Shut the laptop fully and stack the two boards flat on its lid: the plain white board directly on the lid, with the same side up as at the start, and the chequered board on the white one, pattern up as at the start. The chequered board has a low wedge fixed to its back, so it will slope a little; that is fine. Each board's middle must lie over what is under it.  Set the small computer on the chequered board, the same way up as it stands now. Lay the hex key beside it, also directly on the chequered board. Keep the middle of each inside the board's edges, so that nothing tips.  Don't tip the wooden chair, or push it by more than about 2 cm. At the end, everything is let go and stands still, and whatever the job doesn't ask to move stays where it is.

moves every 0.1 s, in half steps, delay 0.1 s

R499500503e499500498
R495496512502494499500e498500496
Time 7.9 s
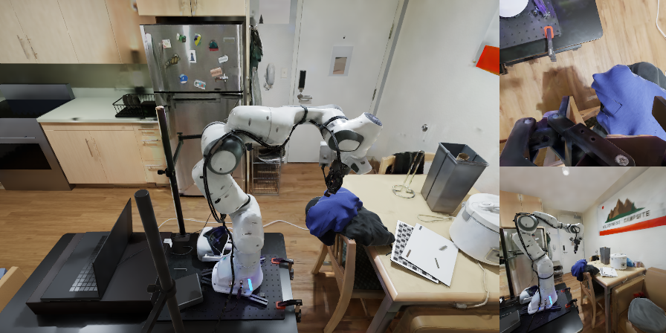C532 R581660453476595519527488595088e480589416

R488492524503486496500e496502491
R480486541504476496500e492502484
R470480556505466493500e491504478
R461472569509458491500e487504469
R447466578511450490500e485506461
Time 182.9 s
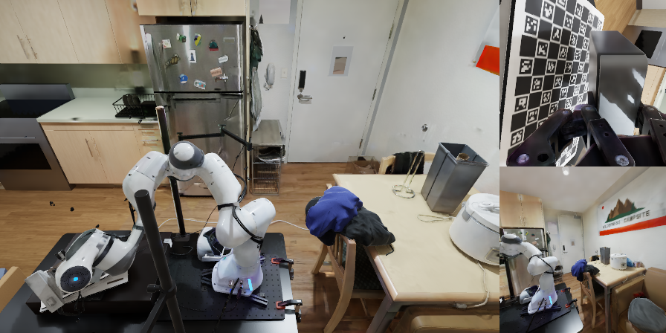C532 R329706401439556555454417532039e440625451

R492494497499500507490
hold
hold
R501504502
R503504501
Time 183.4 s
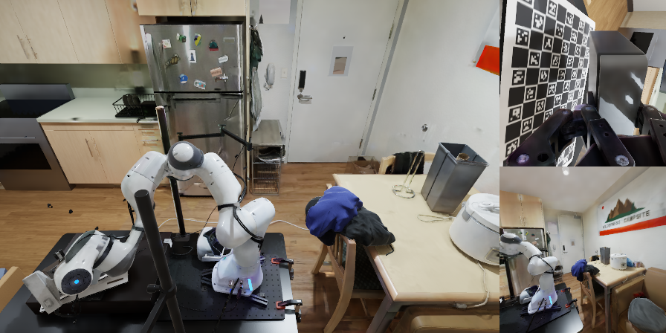C532 R328705401437554556457416532039e440624450

R503504501
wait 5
R497522499
R495540498
R495546498
R495548494e483510484
R496536491e487502479
R495522489
R491506491502500499514
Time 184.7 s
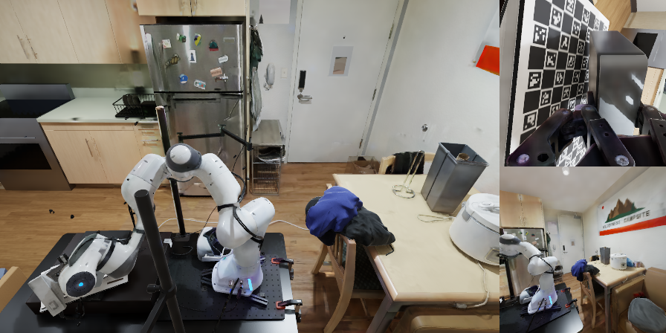C532 R328713401437555555456417533039e439625449

R490498494503500501511
R491498496503500501523
R496500496502500499517e501480475
R503506492502500499514e502478472
R510510488501500497506
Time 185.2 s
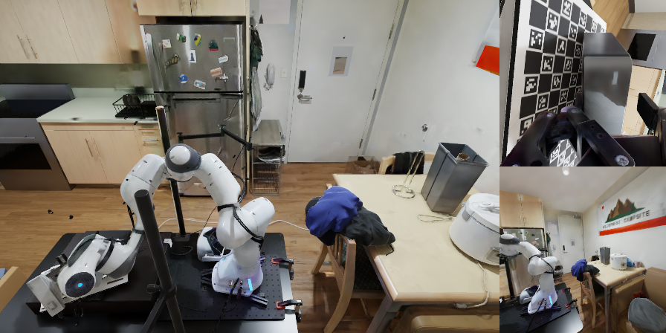C532 R326712401436554555457416532062e438625448

R520512486501502497505
R529518481
R535522480
R540526482497504495500e503480474
R542526486500504496500e503480474
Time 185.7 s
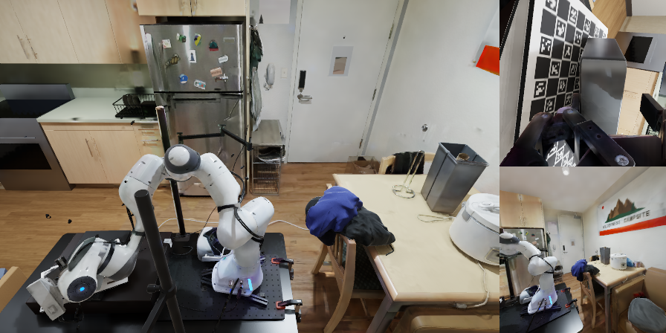C532 R328713398435553554457415532068e438623445

R539526489500504496500
R540518487
R543514487500504496500
R545510486500504496500
R545506486500504496500
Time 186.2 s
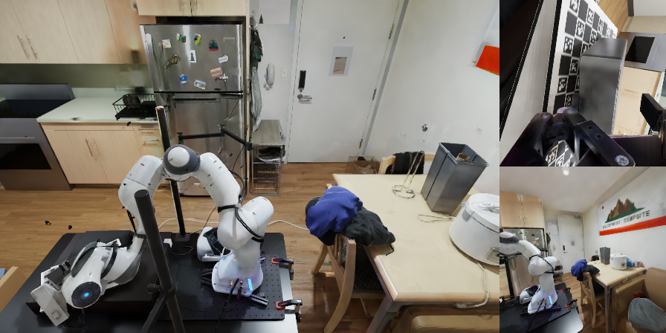C532 R332715395435553554457415532068e439620443

R548490485500504496500
R552474483500504496500e525460478
R555456484499510494500e530452476
R559446488498516492500
R556440496496528488500
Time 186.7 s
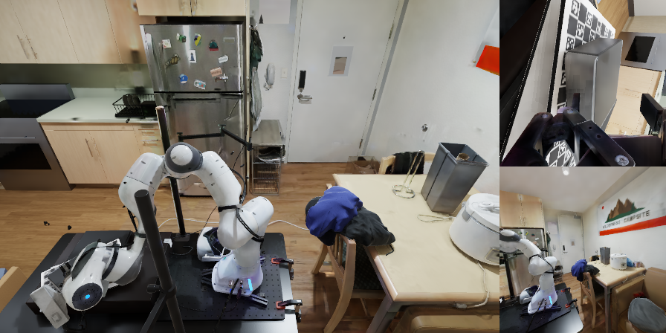C532 R337708391437554555458416534068e441616439

R551438503493538486500
R544438507489544483500
R536440504487548482500
R534444501486550480500
R535446498485550479500
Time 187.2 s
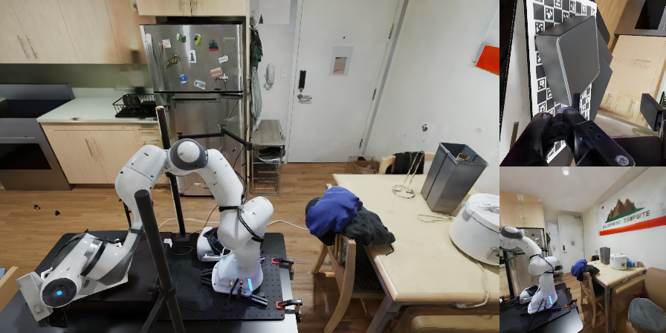C532 R341694392453560565464420548068e444611435

R531460495485544479500
R531472495487536479500
R528494497491524482500
R525512501494516483500
R525526501495510485500
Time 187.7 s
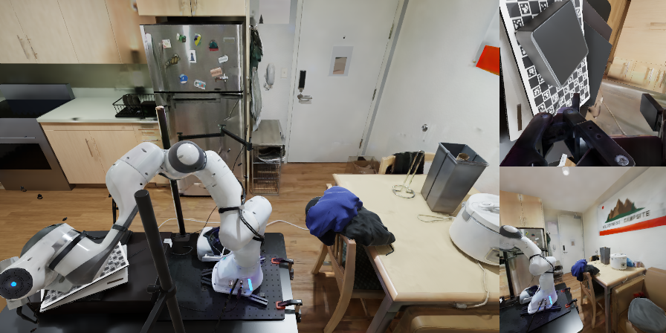C532 R343684391467565569472424558068e443611430

R523530502496508484500
R523532502496506484500
R523532502496506484500
R518530500496504487500
R509522500497502490500
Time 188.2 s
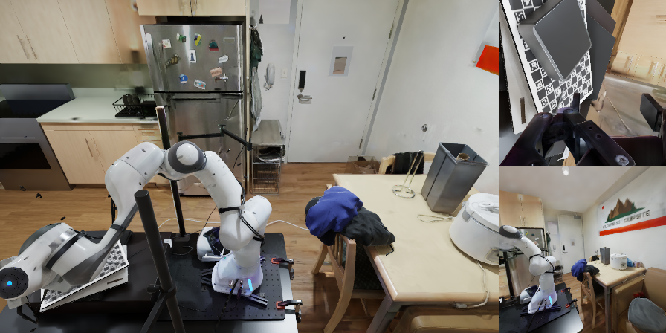C532 R346686392472567569470426560068e442612430

R502514499497500495500
R499506498
hold
R500494500
R500494500
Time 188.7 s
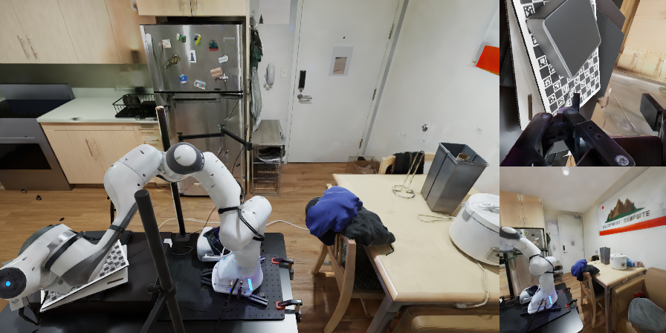C532 R346688391474568568469427561068e441613431

R500494500
R500494500
R501494502
R501494502
R501494502
R501496502
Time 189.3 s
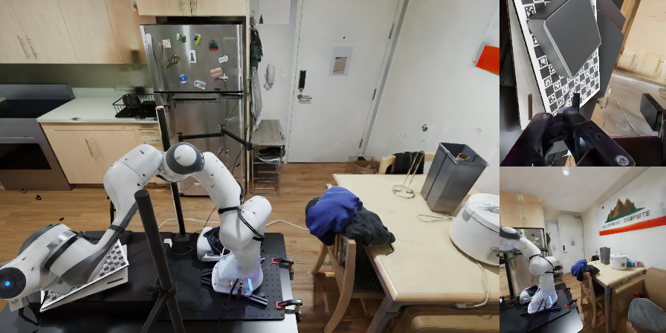C532 R346688391473568568468427561068e441613431

R500496504
R500496504
R500496504
R500498504
R500498504
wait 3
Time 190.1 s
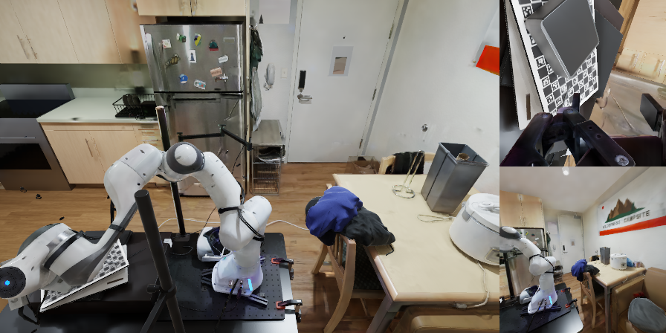C532 R346687392473568568469427561068e441613431

hold
hold
hold
hold
hold
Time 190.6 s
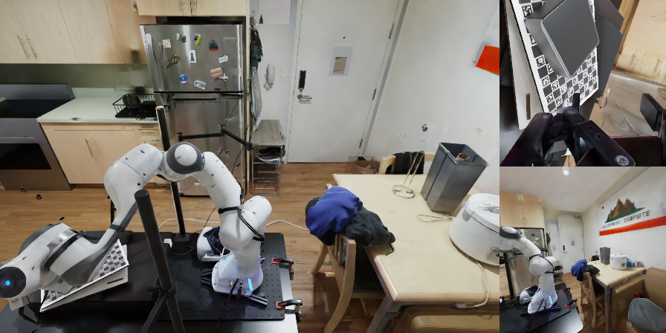C532 R346687392473568568468427560068e441613431

hold
hold
hold
hold
hold
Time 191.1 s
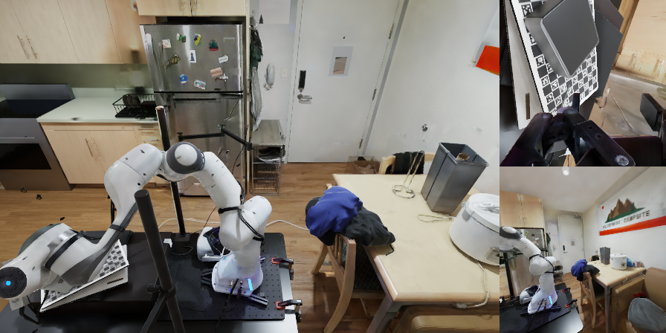C532 R346687392473568569468427560068e441613431

hold
hold
hold
hold
hold
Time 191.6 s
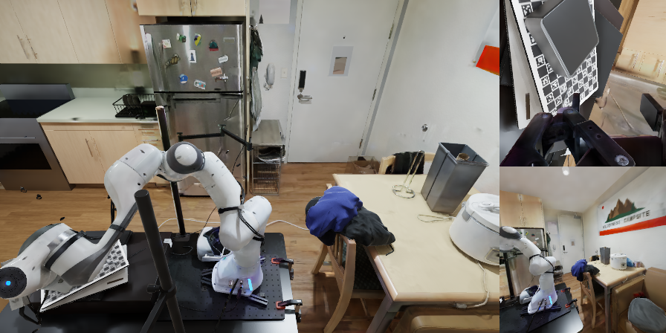C532 R346687392473568568468427560068e441613431

done
